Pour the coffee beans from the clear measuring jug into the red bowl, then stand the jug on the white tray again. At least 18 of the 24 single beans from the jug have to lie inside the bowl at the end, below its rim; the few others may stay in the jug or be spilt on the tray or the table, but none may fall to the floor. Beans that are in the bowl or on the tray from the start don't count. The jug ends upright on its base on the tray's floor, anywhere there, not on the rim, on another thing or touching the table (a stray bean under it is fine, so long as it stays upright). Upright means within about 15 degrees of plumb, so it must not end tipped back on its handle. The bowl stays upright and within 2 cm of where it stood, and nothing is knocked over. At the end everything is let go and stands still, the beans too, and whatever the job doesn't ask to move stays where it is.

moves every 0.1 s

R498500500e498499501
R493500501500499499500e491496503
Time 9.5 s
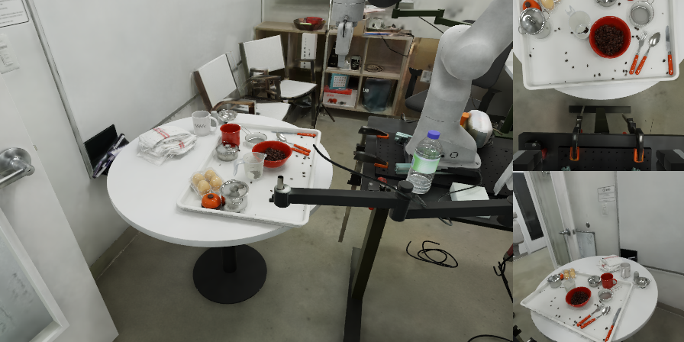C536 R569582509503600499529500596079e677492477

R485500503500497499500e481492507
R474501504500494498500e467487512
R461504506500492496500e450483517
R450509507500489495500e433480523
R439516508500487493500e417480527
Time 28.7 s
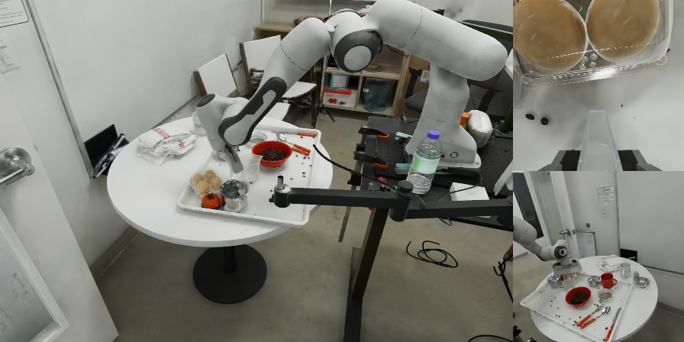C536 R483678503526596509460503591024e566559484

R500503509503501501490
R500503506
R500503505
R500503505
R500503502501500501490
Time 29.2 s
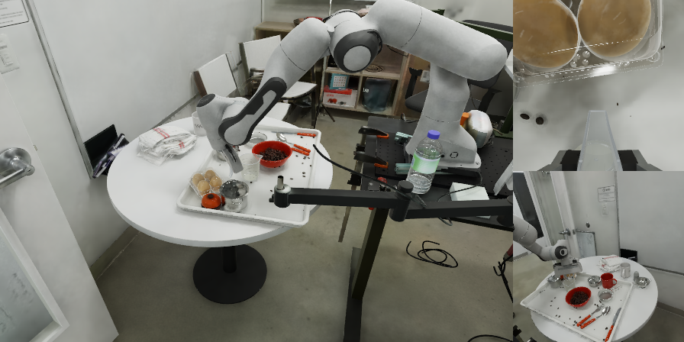C536 R483678504526596510460502592024e566560484

R500502500500500500490
R500502500500500500523
R500502500500500500523
R500502500500500500523
hold
R498497500
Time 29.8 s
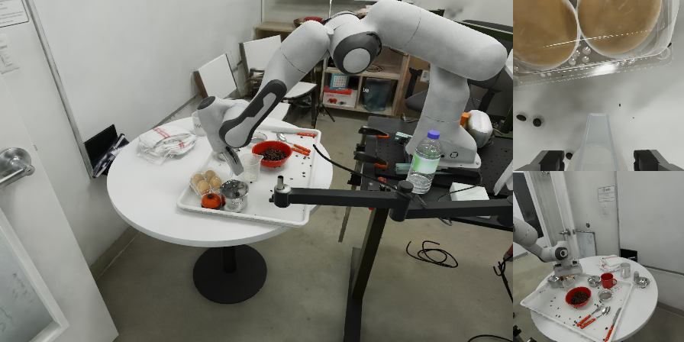C536 R483680504527596510460502592047e566561484

R498495500
R498495500
R500496500
R501497501
R502487501500500500520
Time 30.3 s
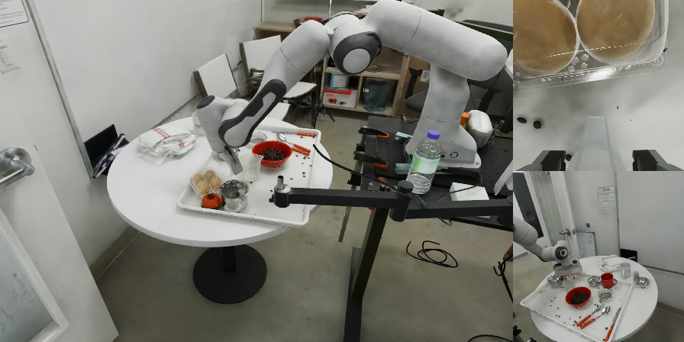C536 R482680504526596510460501592050e566560484

R502477500500500500520
R505457501500500500524
R511441501500501499511
R521440504500501499508
R530444506
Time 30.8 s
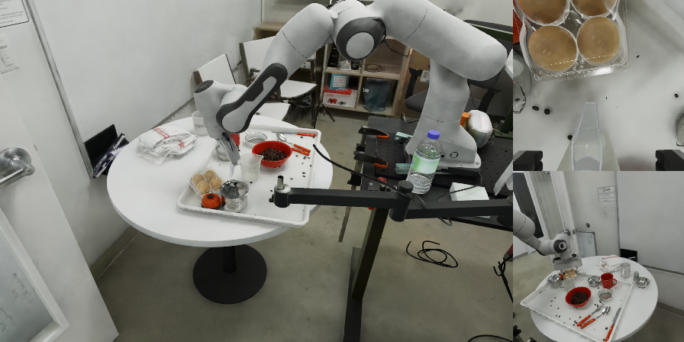C536 R480665505524597510461500592078e567550485

R537453507
R540461508
R532475505
R524486502
R516494500
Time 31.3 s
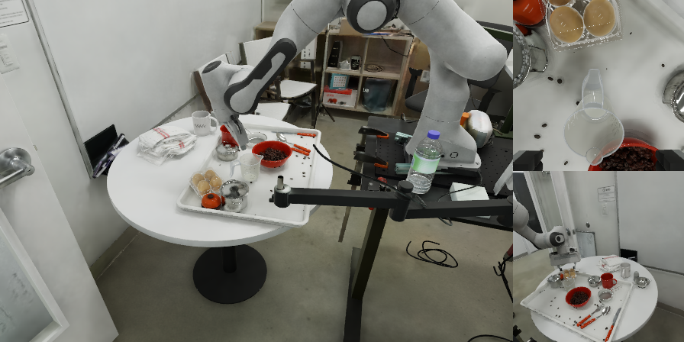C536 R488653508526596509463501593078e572536485

R511499499
R509501499
R508500499
R506499499
R505497500
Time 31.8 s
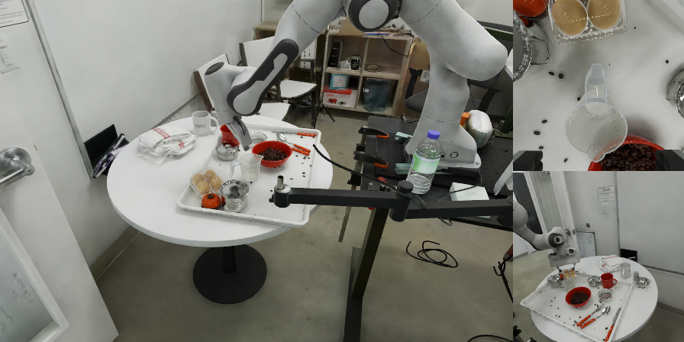C536 R490654508526596510461501592078e572534484

R502497500
R501497500
hold
hold
R499502500
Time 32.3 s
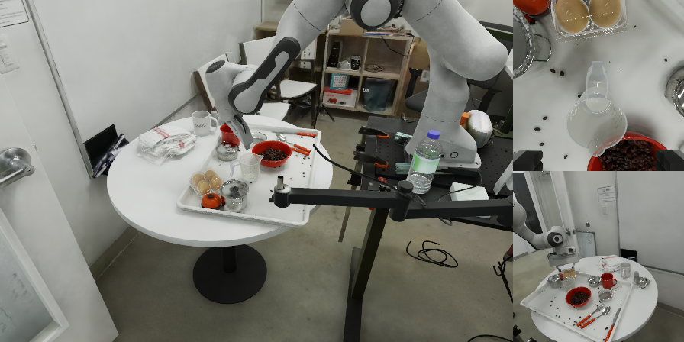C536 R491653508526596511460500592078e573533484

R499502500
R499502500
R499502500
R499502500
R499502500
R499502500
R499502500
R499502500
R499502500
R499502500
R498502500
R498502500
R498501500
R498500500
R498500499
R498500499
R498500499
hold
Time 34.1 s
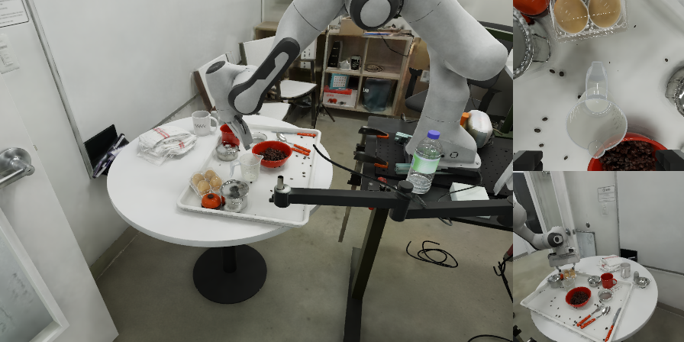C536 R491653508525596510461501592078e573533484

hold
hold
hold
hold
hold
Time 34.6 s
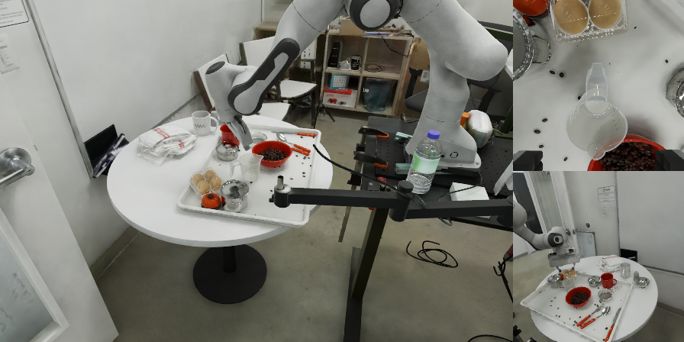C536 R491654507525596510461501592078e573534484

hold
hold
hold
hold
hold
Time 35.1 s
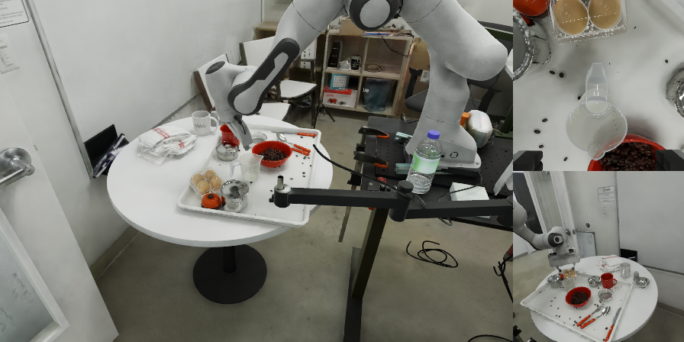C536 R491654508525596510461501592078e573534484

done
